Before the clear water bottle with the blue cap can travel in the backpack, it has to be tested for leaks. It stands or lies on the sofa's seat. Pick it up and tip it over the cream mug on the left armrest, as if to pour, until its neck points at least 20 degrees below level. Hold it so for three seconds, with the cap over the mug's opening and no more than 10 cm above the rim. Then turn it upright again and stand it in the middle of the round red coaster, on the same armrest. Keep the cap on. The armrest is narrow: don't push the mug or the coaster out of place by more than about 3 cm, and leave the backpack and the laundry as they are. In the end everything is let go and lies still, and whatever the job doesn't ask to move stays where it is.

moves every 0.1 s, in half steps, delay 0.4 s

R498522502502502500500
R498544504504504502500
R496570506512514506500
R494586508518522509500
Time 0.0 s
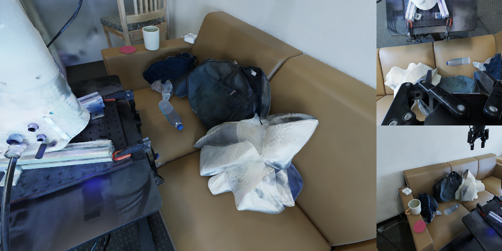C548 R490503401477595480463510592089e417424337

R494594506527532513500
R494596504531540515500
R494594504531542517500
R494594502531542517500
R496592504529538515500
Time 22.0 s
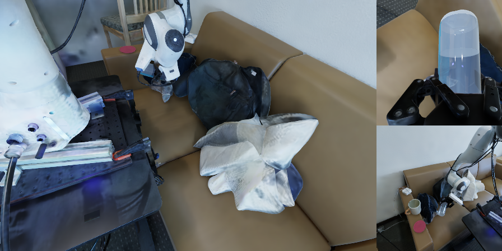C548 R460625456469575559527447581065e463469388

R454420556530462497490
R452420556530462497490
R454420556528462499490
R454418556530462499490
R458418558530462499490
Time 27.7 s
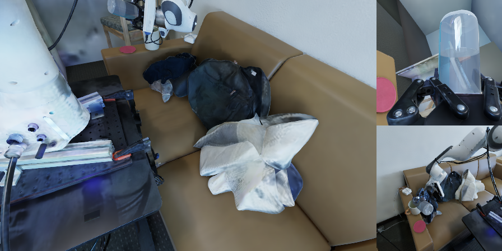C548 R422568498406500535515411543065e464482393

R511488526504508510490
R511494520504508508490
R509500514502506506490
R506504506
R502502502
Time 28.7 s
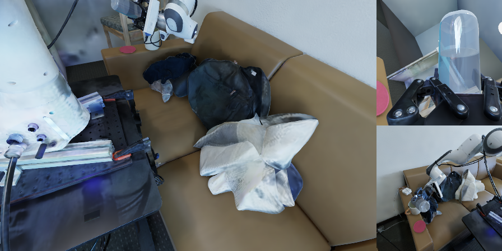C548 R425568502408491539526413543065e467489393

hold
hold
hold
hold
hold
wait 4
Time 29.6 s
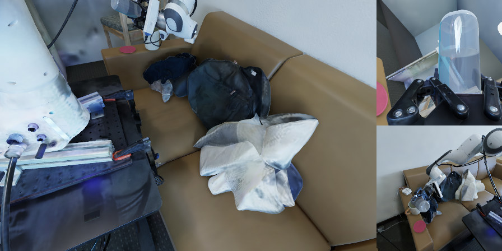C548 R424567502408491539526413542065e467489394

hold
hold
hold
hold
hold
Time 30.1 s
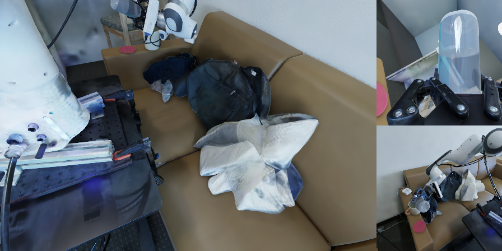C548 R424567502408491539526413542065e467489394

hold
hold
hold
hold
hold
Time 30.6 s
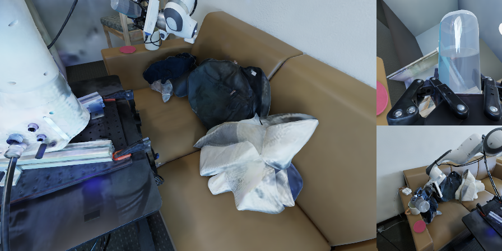C548 R424567502408492538525413542065e467488394

hold
hold
hold
hold
hold
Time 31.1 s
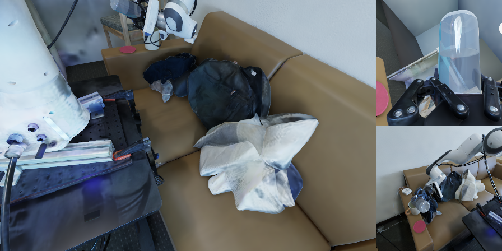C548 R424567502408492538525413543065e467488394

hold
hold
hold
hold
hold
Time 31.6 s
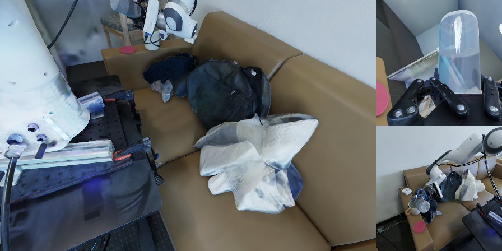C548 R424567502408492538525413543065e467488394

hold
hold
hold
hold
hold
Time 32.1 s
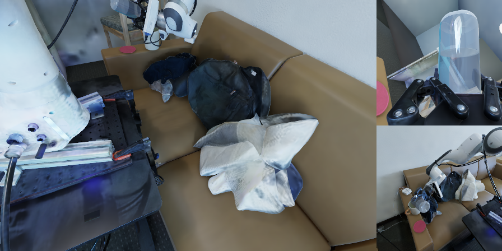C548 R424567502408492538525413543065e467488394

R496496496510500494490
R492494492519502485490
R488494492529502475490
R486494491535502469490
R482494493537502465490
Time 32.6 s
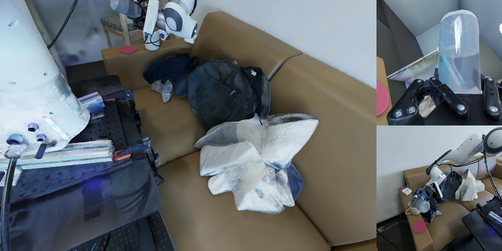C548 R424567502408492538525413542065e467488394

R480496493539500465490
R476498493541500462490
R476502493541498462490
R474504493541498462490
R474504495541496462490
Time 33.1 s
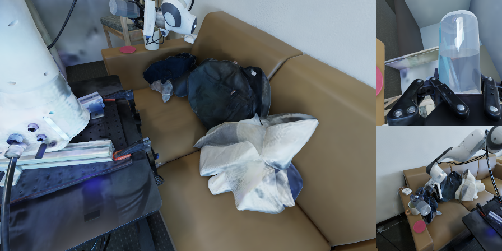C548 R423567501408499540511403524065e466483393

R474504495541496462490
R476506497543494462490
R476506499543494462490
R476506501543494462490
R476508503541494462490
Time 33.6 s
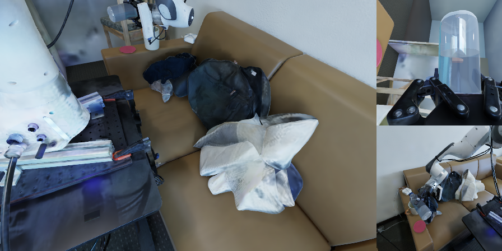C548 R420568501410510542488401498065e463476392

R474508505541494462490
R476508507541494462490
R476508509543494462490
R476508509543492462490
R478508509543492462490
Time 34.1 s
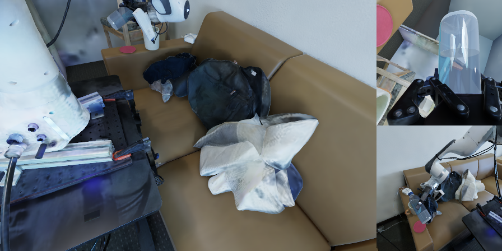C548 R417571501412520543466410472065e461471391

R478508509541492460490
R478510511541492460490
R478510511541490460490
R480510511541490460490
R482510511541490460490
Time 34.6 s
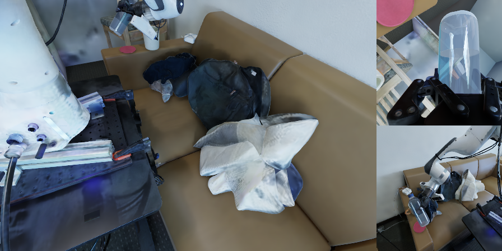C548 R414574501416529546448431449065e458467391

R482512513539490461490
R484512513539488461490
R484512513538488459490
R484516513533490465490
R486518513527492473490
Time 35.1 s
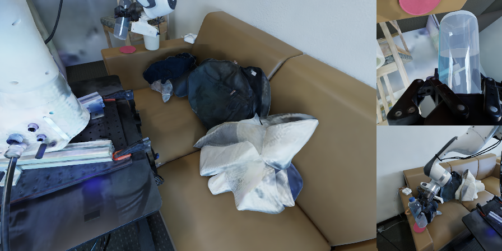C548 R412578502422538550437461433065e455465391

R486518513521492479490
R491516514517494485490
R491514518516496487490
R491512520512498492490
R489514520510498496490
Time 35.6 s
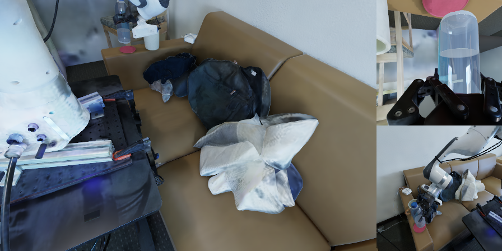C548 R410583502429545554436489424065e453464392

R487516521506498498490
R489516520
R489512522
R491508524
R491504526506500502490
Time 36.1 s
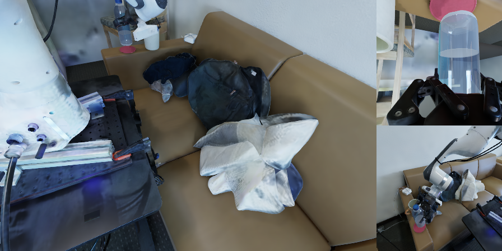C548 R410586501431548555437498422065e452464392

R491502526506500502490
R493502526
R495502522
R499502516
R500500508
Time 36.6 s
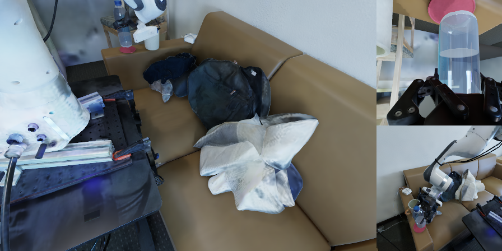C548 R410587501431548554438499422065e452465393

hold
hold
R500498496
R500498496
R500498496
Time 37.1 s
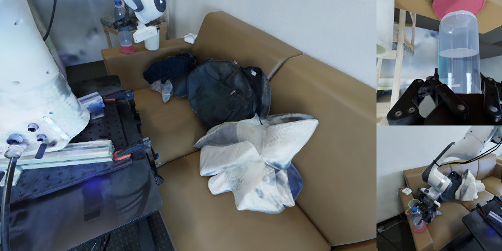C548 R409588504431546556437500422065e453468394

R500498496
R500498496
R500498496
R500498496
R500498496
R502506494
R502514494
R504520494
R502520494
R502524496
R504524498
R504524500
R506524502
R506522504
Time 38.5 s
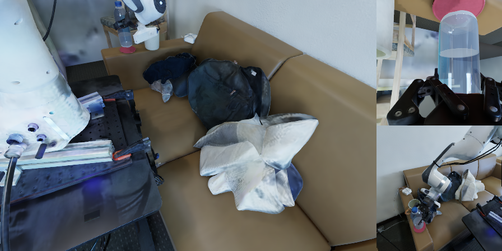C548 R409589504431546555437500422065e453468395

R508518506
R508514508
R508510510
R508508510
R506508508
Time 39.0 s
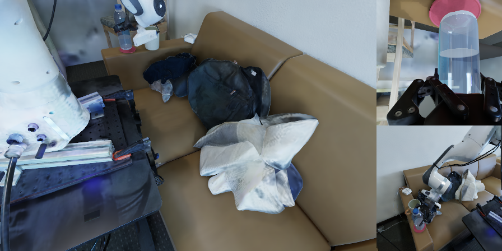C548 R408592503431547555438500422065e454470395

R502506504
R498504502
hold
R496498500
R496496500
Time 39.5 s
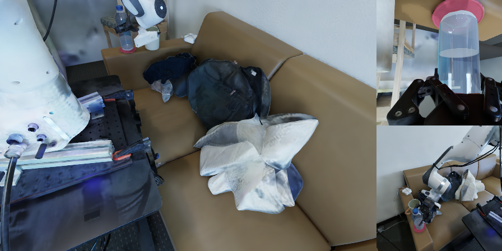C548 R410593504431546556437500422065e454471396

R496496500
R496496498
hold
hold
hold
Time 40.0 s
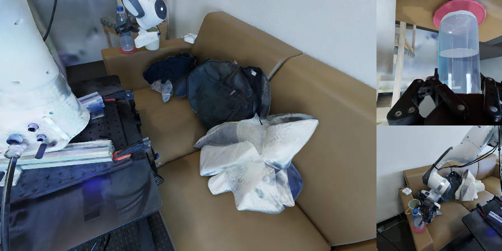C548 R410594504431546556437500422065e454472396

hold
R502498498500500500525
R502498498500500500525
R500498498500500500525
R502498498500500500518
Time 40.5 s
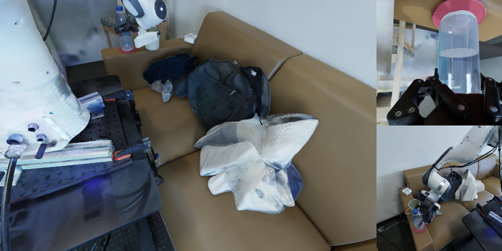C548 R409594504431546556437500422065e454472396

R502500496498500500509
hold
hold
hold
hold
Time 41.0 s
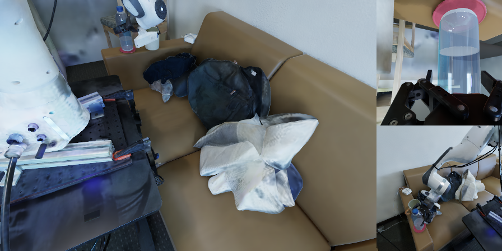C548 R409593504430545556437500422089e454472396

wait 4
R512492488
R523484477
R547464460
R564446444
R576432433
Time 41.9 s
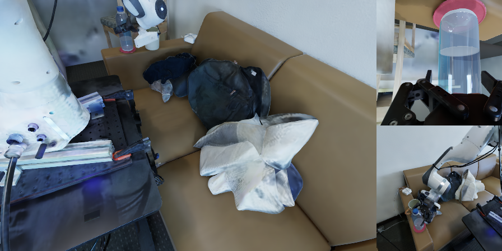C548 R409593504431546556437499422089e454471395

R579424427
R573420427
R565418428
R538442447
R515466463
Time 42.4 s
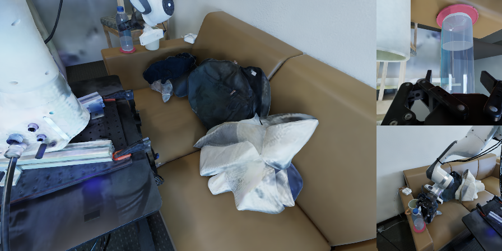C548 R419586498431545556436499423089e456464390

R497488478
R490500488
R492504492
R494504496
hold
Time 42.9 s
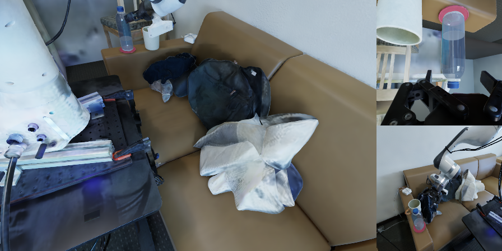C548 R430574489431545557436499423089e456453380

hold
R498498504
R500498504
R502500504
R504500504
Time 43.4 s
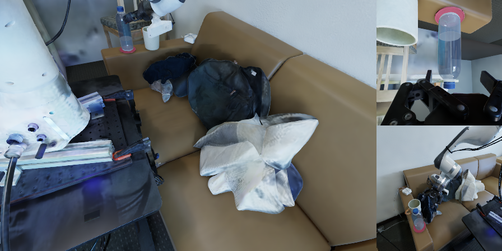C548 R429575488431546555437499422089e456452380

R504500504
R504500504
R502502504
R502502504
R500502504
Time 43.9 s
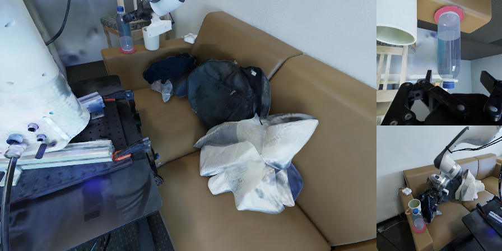C548 R429574488430546555438499422089e456452380

R500502504
R500502504
R500504502
R502504502
R500504502
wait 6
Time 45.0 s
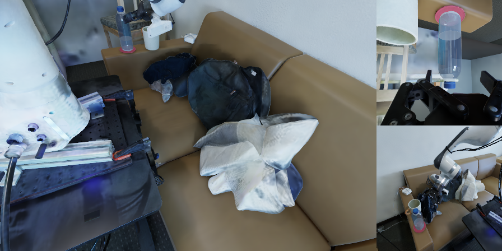C548 R429575488430546555437499422089e456453380

done
